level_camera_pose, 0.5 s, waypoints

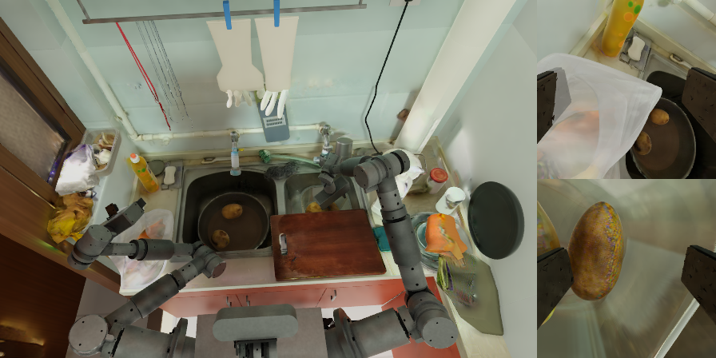R 269 1198 654, 30 94 20, 80 -35 49, 74. L -470 875 456, -5 64 77, 85 -38 37, 78. Camera 1099, -2 84 54, 100 3 0
R567800413530594520580465549074 L382719364495564577585462537078

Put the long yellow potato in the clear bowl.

R565768406529594519580465549078 L382719364496564577585462536078
